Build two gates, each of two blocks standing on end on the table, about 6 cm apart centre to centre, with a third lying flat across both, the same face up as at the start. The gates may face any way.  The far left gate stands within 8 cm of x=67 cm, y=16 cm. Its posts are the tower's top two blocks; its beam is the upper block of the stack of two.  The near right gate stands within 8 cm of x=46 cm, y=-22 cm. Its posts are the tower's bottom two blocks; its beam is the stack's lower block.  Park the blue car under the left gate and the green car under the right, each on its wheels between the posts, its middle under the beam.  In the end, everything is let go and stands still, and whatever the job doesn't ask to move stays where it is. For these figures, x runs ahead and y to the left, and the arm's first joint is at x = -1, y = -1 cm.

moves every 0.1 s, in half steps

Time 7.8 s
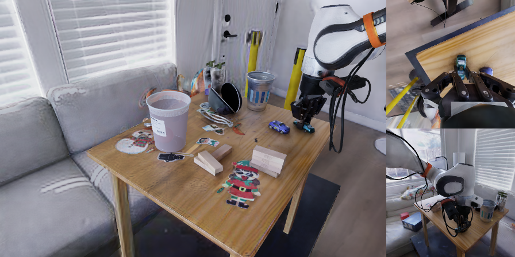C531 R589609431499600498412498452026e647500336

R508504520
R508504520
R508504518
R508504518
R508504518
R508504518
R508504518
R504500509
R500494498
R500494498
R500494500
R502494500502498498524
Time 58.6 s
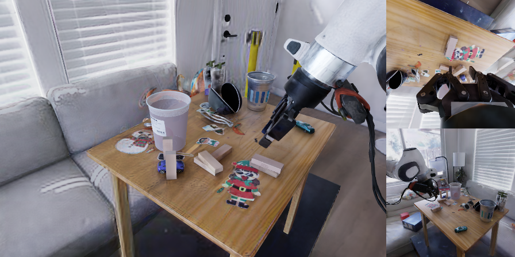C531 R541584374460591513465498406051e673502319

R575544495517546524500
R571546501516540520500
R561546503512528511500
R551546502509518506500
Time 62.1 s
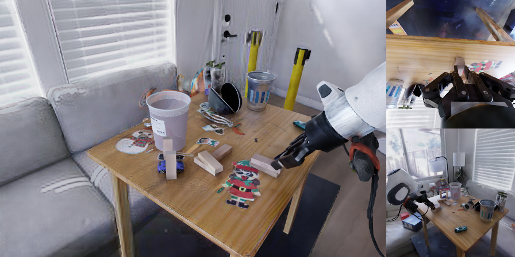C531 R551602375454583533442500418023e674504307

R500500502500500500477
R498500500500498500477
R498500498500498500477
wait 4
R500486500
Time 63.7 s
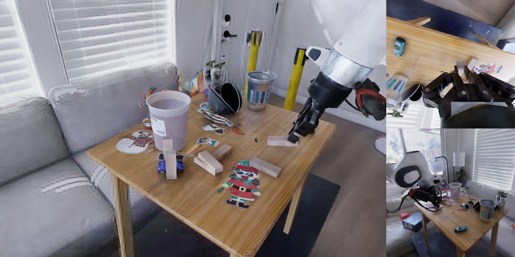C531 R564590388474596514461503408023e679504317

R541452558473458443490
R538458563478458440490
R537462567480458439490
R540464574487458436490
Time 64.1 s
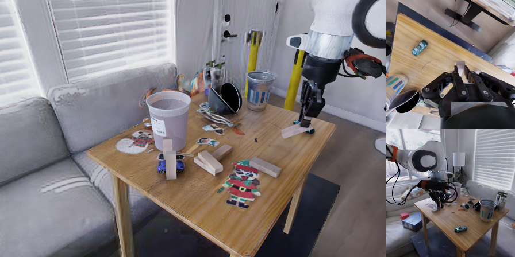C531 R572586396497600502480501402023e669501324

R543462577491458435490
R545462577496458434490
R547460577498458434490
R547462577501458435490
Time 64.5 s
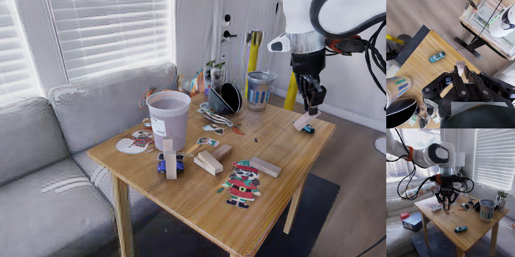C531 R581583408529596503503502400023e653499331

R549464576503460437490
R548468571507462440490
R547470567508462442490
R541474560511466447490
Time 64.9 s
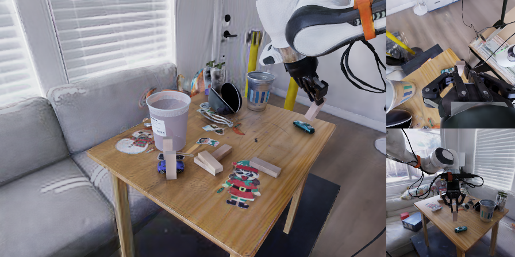C531 R591581422558579517527501404023e641501336

R538478553512468451490
R533484546513472458490
R533492540514474462490
R530508531512478470490
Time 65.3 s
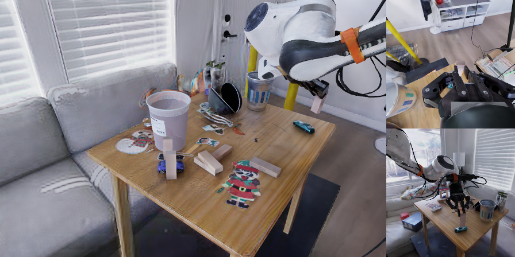C531 R597581432571563532542500409023e636502338

R523522525511482478490
R508532512507488487490
R498536502505492495490
R495524497
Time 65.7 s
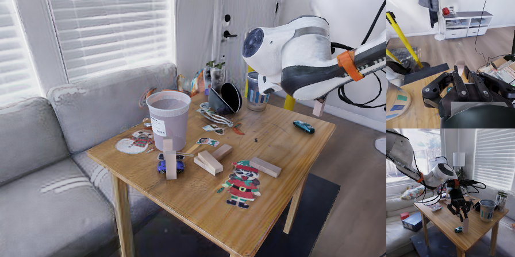C531 R599586435574556538548497412023e634502339

R495510495
R495498495505502505490
R495492495505502505490
R497492493505502505490
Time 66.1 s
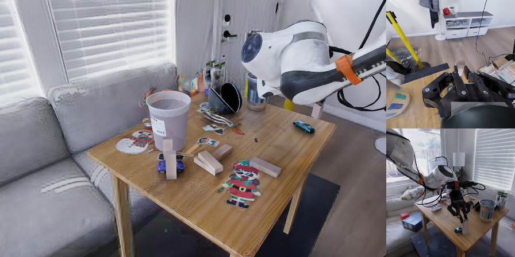C531 R598588434574555539548498412023e633503339

R499492496
R497508493
R495524493
R493532492
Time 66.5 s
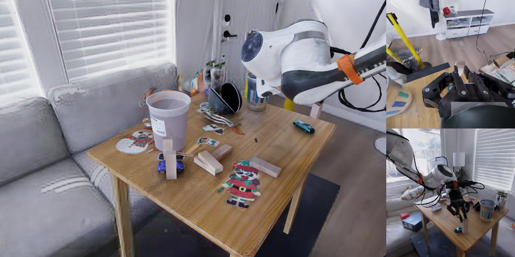C531 R597588434573556540548501412023e633502339

R493534492
R495528495
R496520497
R498516500
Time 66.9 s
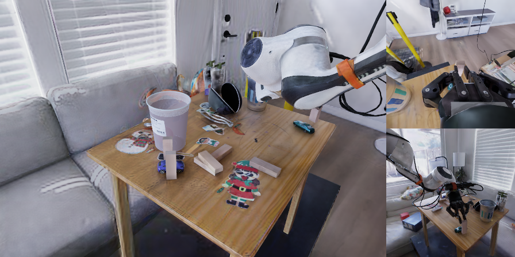C531 R597590433572556540548501412023e633503339

R498512500
R500512500
R500512500
R498512500
R498510500
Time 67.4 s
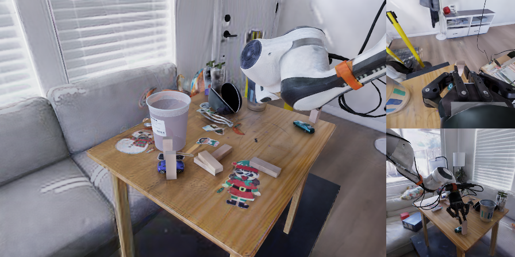C531 R597591433573556540548501412023e632503339

R498506500
hold
hold
hold
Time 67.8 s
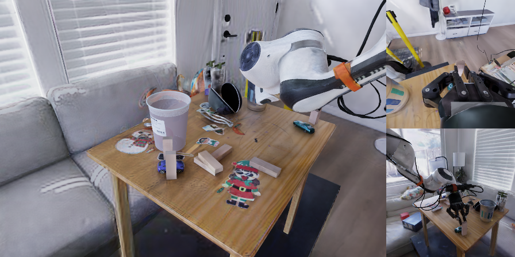C531 R597592433573555540548500412023e632503339

R496498499
R498496500
R498496500
hold
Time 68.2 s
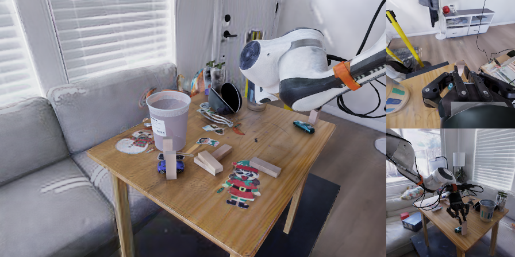C531 R596592433573556539547500412023e632503339

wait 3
R496502499
R492506498
R490510498501500496490
R488514498
R490516498
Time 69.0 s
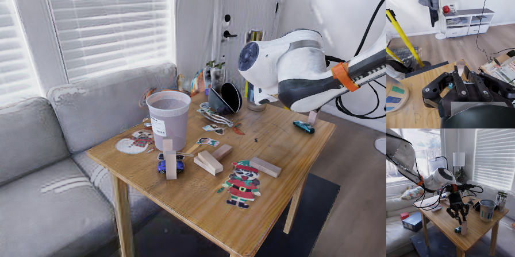C531 R596593433573556539548500412023e631503340

R492514500
R494510501
R494506501
R494502501
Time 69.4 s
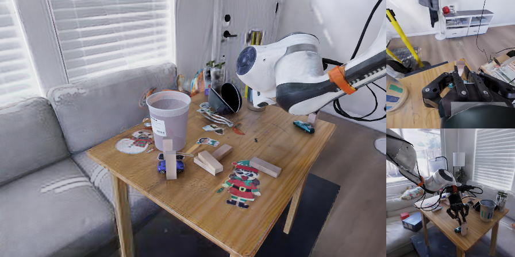C531 R595594433574555539547499412023e630504340

R494502501
R496502499
hold
hold
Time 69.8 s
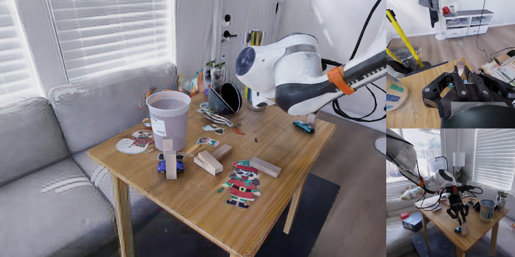C531 R595595433574555539547500412023e629504340

hold
R498498500500498500527
R498498500500498500527
R500498500500498500527
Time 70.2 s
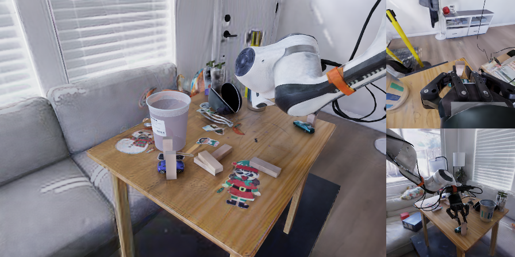C531 R595595433574555540547500412036e629504340

R502498500500500500519
R502498502500500500510
hold
hold
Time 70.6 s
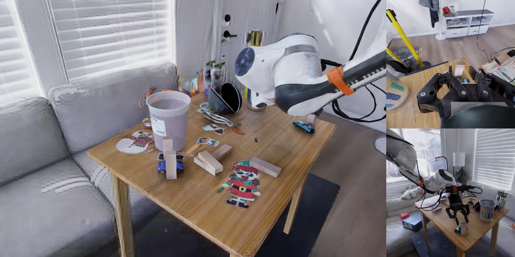C531 R594594433574555540547500412050e629504340

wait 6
R496484497
R491468494
R475460482497504505500
R460456469492508511500
R444464454485520523500
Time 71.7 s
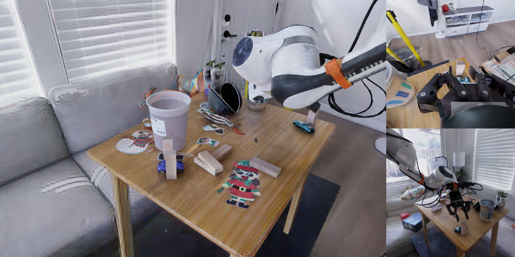C531 R591591432572559537545502411050e629504340

R434472443479528532500
R432480437477536542500
R430486434478540548500
R432492433481544553500
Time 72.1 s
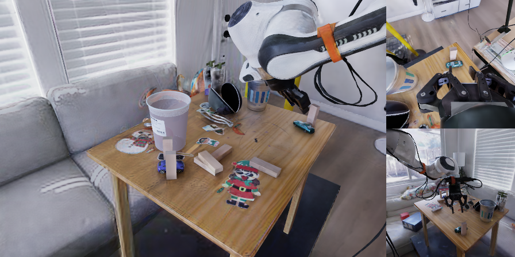C531 R579588423560577519529501404050e630504340

R437496431484546556500
R440500428490546557500
R440502426493546560500
R447506419497546561500
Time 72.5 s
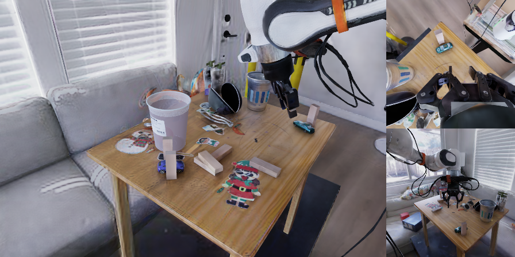C531 R568588414537593503506501400050e635502338

R455510411499548561500
R465514405503548562500
R470516400505548562500
R478520393510546561500
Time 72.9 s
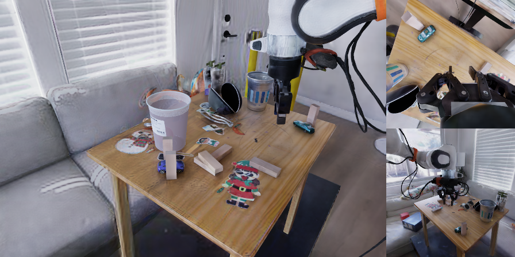C531 R559588404506600500482501402050e648500332

R481522386514546560500
R486524383518546559500
R490526381521544557500
R501526390519542553500
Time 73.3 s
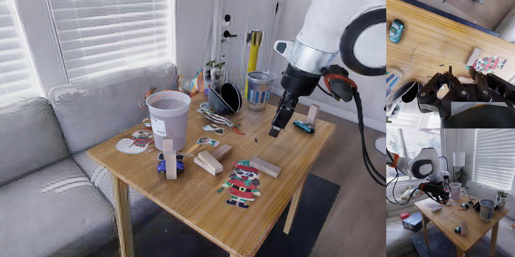C531 R552590391477597511460501409050e665500322

R509528400521538547500
R516532415519532537500
R520536426519528528500
R521540449515520517500
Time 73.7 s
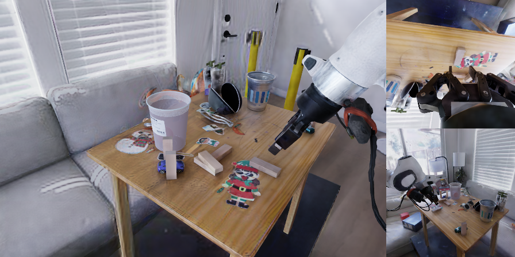C531 R550593379462590522447498415050e676503313

R521540468512512511500
R521532486509508504500
R519522498506504499500
R518514502507502497500
